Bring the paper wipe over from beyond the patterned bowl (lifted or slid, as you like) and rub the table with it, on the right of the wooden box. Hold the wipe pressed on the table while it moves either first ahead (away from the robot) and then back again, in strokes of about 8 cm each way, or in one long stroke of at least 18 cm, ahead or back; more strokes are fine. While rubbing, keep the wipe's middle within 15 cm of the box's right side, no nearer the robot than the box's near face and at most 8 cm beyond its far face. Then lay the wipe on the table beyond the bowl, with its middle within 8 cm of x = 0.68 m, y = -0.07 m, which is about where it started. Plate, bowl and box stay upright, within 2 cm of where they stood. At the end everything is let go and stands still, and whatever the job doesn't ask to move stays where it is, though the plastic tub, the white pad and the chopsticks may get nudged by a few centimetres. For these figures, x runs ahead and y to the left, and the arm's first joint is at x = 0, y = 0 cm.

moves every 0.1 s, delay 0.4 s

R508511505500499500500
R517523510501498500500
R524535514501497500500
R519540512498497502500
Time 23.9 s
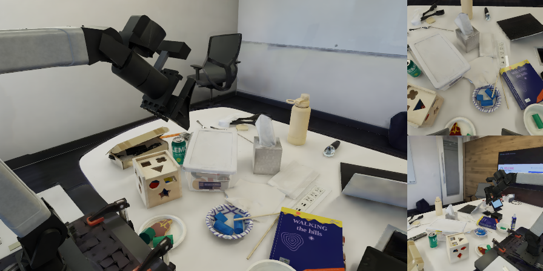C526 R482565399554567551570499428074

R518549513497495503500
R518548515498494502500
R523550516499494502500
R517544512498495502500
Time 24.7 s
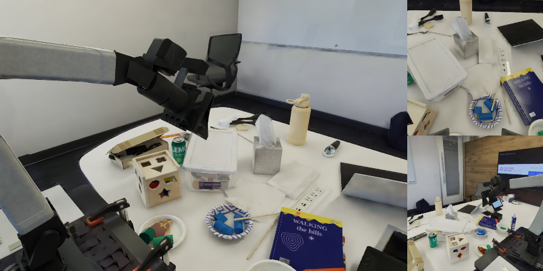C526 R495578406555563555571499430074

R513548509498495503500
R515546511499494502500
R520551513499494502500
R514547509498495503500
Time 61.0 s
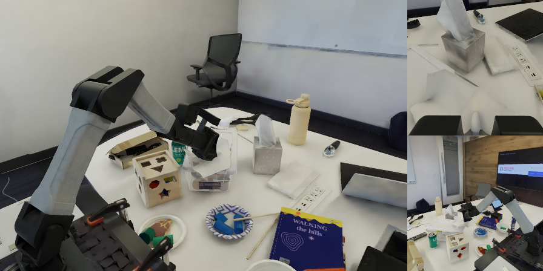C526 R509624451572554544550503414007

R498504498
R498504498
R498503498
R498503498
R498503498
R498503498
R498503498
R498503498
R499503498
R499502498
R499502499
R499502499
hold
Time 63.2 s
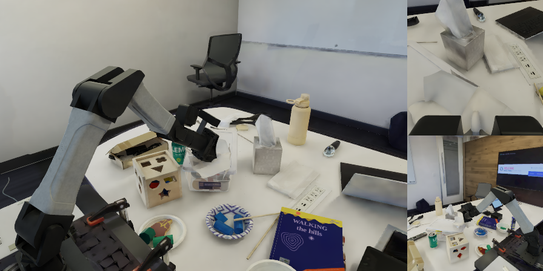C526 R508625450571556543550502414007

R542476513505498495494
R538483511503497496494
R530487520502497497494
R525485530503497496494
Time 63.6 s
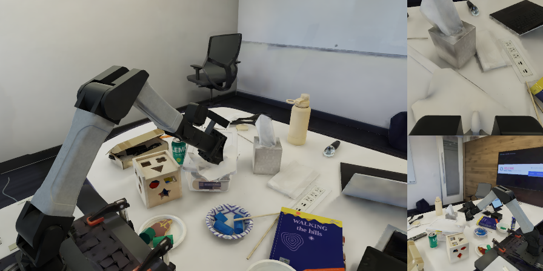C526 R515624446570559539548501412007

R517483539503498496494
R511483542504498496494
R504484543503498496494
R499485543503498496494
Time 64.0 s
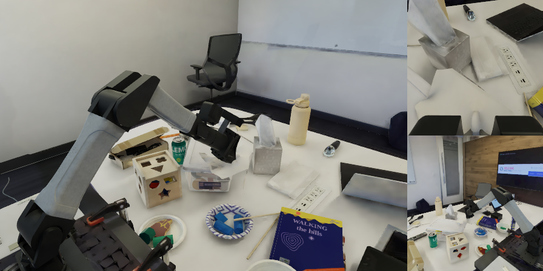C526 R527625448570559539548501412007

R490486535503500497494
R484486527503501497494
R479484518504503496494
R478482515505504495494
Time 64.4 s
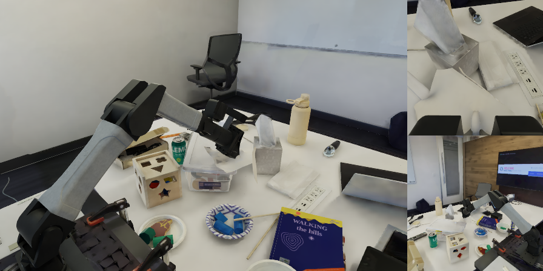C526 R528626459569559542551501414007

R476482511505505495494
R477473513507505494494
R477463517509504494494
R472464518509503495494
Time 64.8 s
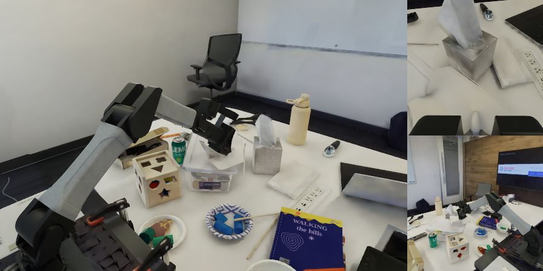C526 R521629464567561542554500416007

R470466519510502495494
R469467519510502495494
R471468515510502496494
R472469512509502496494
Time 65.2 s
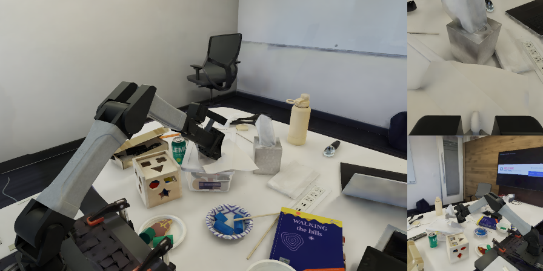C526 R511632464568562539551496414007

R483470502509502497494
R494470493509502497494
R504470488509502497494
R511467488510502496494
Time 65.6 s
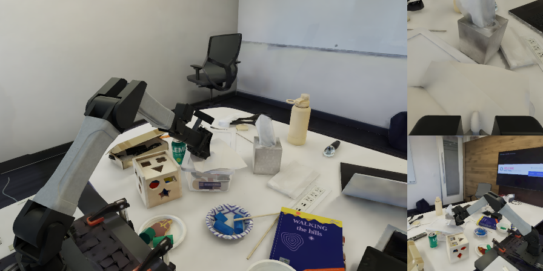C526 R501632465569561539551496414007

R514467490510501496494
R516467492510501496494
R516467495510500496494
R514467501509500495494
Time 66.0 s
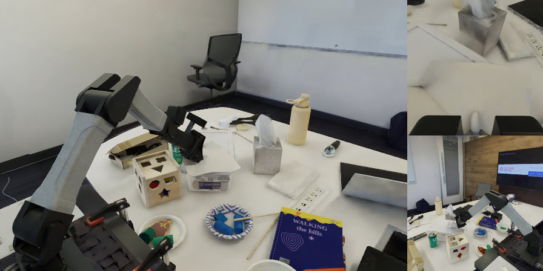C526 R496633460569562538552496414007

R512467504509499495494
R511466504508499495494
R511466502508499495494
R512467501507499495494
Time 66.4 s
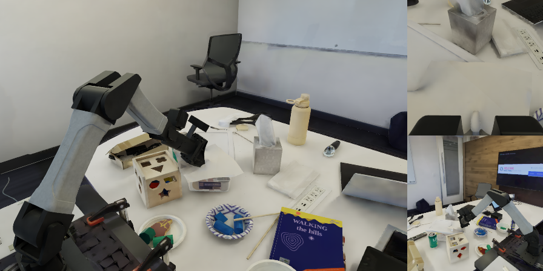C526 R498633454569562538550498413007

R513467501507499494494
R513467503507499494494
R512467505508499494494
R511466508508499494494
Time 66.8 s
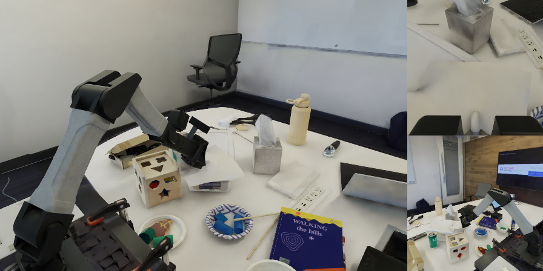C526 R498633451569562539550499413007

R510466509508499494494
R510466510507499494494
R510466510507500495494
R510467511507500495494
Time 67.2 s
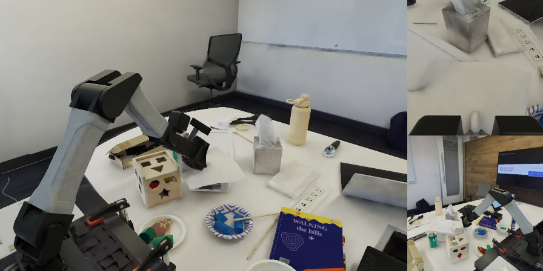C526 R499633449569561539550499413007

R508471511507500496494
R505479510506500497494
R503489508504500498494
R502497505
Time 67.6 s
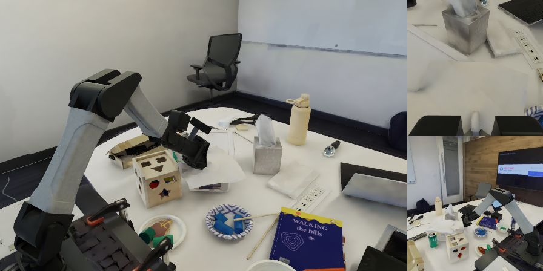C526 R500630449570560540550499414007

R501500503
R501500503
R501500503
R501500503
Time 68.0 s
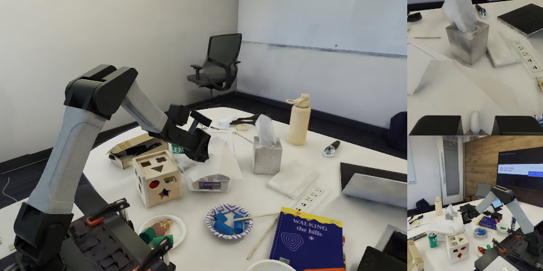C526 R501625451571556542550501414007

R501500502
R500501502
R499503501
R499503500
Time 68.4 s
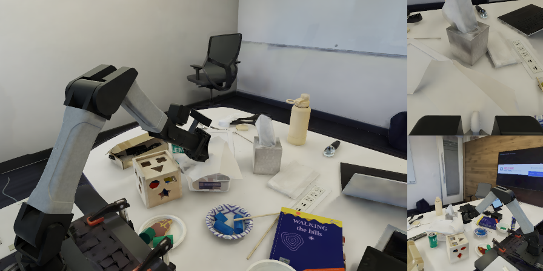C526 R502625451571556543550502414007

R499503500
R499504499
R499504499
R498508499498500501494
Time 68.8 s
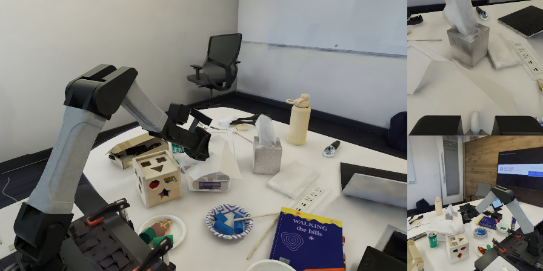C526 R502624452572555543550502414007

R496511499497500502494
R496514499496500502494
R496516497496500503494
R494521495494500504494
R492526493493500504494
R491528493492500505494
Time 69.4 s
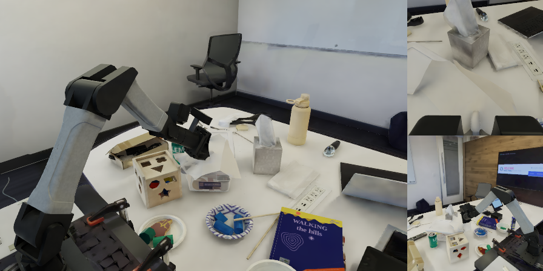C526 R503623453572554544550503414007

R489529492491500505494
R490526493492500505494
R490522493493500504494
R491520493494500504494
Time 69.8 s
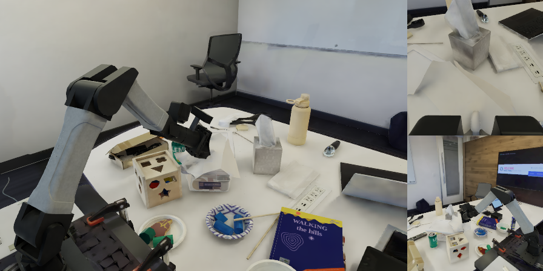C526 R503623453572554544550503414007

R491519492494501504494
R492519492494501504494
R492519493494501504494
R493517493495501503494
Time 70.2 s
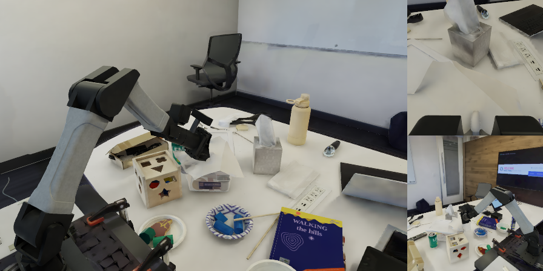C526 R502625453571556543551502414007

R494512494497501502494
R498505496
R500501497
R501501497
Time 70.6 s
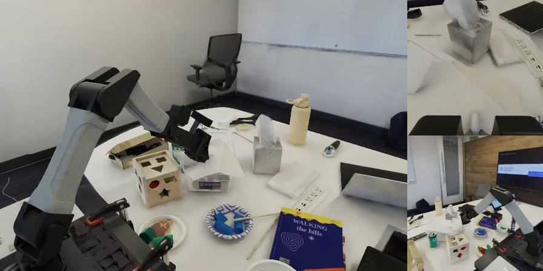C526 R501628453570558541551500414007

R501501497
R501501497
R501501497
R501501497
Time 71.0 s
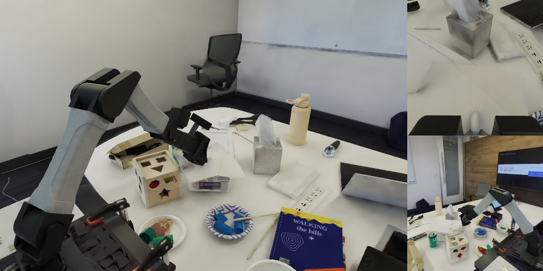C526 R500630452569560540551500414007

R500501498
hold
hold
R501498501
R501498501
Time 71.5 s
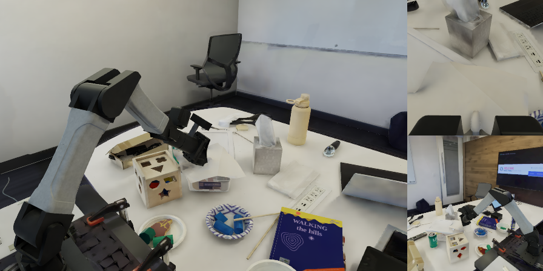C526 R500630451569561539550499413007

R500498501498500504494
R499499501496500508494
R498499501493500512494
R496499503492499515494
R494504500493498513494
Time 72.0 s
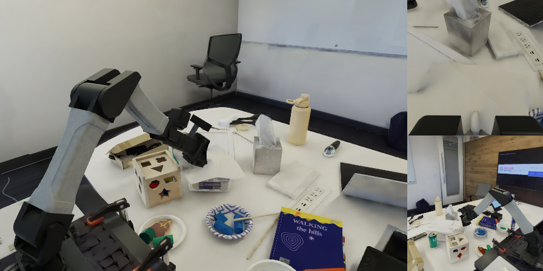C526 R500631451569561539550499413007

R493509495494498511494
R492513492495498509494
R493511495496498507494
R496507498498498506494
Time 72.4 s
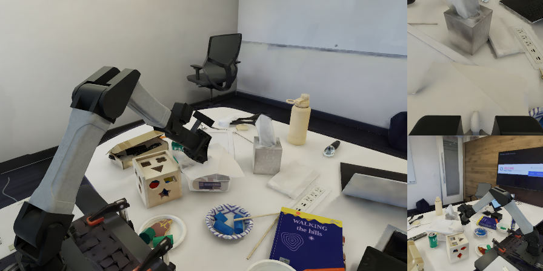C526 R500628453566566536549499413007

R497505500499498505494
R498503501499499504494
R500499503
R500497503
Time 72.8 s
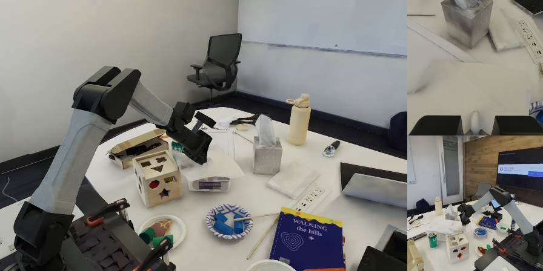C526 R498630451562571533550497413007

R500497502
hold
hold
hold
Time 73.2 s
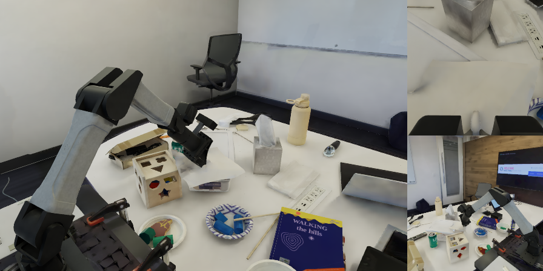C526 R498631451559574533550498414007

hold
hold
R502490496
R503481491501500499494
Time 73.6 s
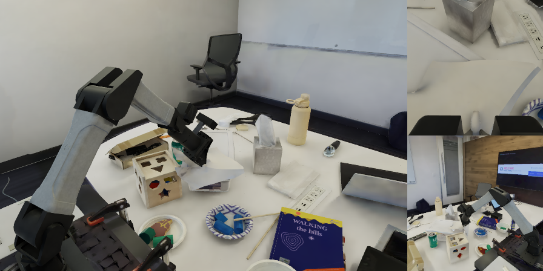C526 R498631451559574533550498414007

R504472484
R504463478502499497494
R500459468503497496494
R498458463504495495494
R499466475504495494494
R501470477505494493494
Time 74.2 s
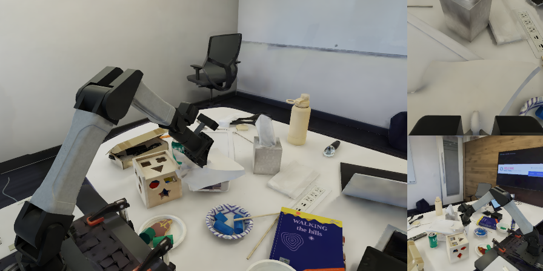C526 R498631448558575532550499413007

R500473476506493492494
R498476478505493493494
R502485482506490492494
R504494489508486491494
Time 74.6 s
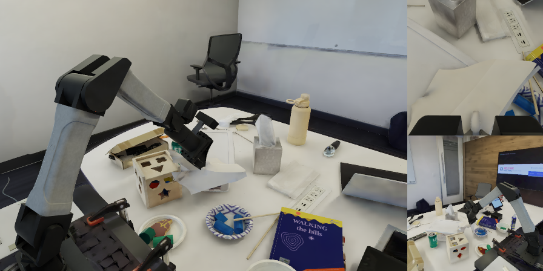C526 R497624436558575531549498413007

R502506496508483492494
R503510505506483492494
R506506516508484491494
R507502518507488492494
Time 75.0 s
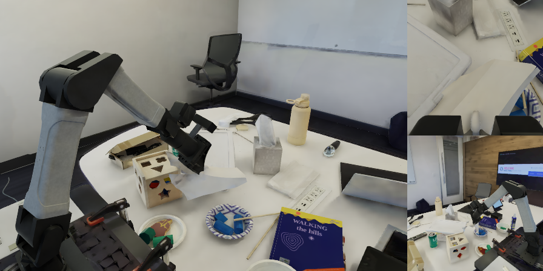C526 R495624426558573536554499416007

R502510510504490494494
R501513505501491496494
R500514503501492496494
R500514501500493496494
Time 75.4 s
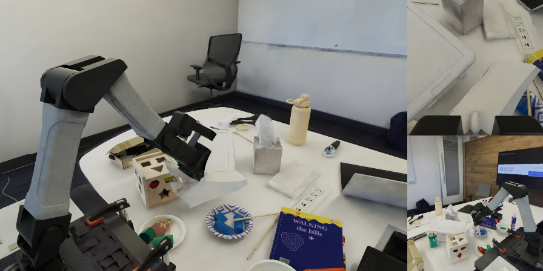C526 R496628427555570546563501422007

R500512501500493496494
R500511501500493496494
R501511501501494496494
R500511500500494496494
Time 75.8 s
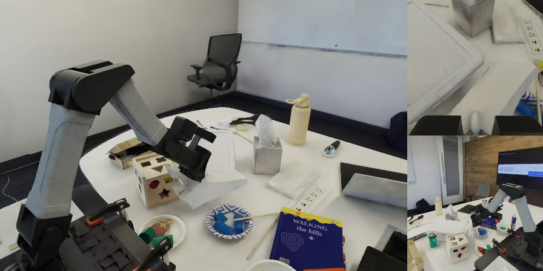C526 R496631429553568551568502427007

R500508499500495497494
R499505498500496497494
R500503498500497497494
R500503497500497497494
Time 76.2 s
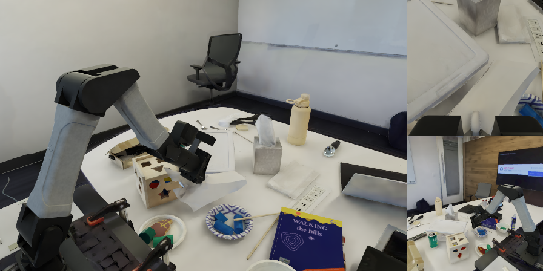C526 R496634430551567553571502429007

R500504496499497497494
R500504496499498497494
R499503496
R500502498
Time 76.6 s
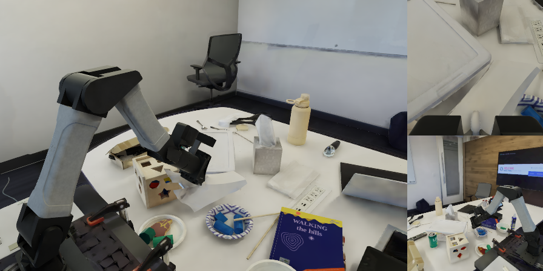C526 R496635431551567554572502431007

hold
hold
hold
hold
